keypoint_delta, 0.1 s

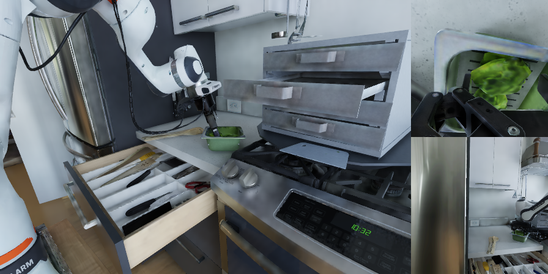R 24 278 828, 29 96 2, -7 0 100, 80. Camera 339, -2 33 94, 100 7 0

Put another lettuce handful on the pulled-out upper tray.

R499500499500499503500500494
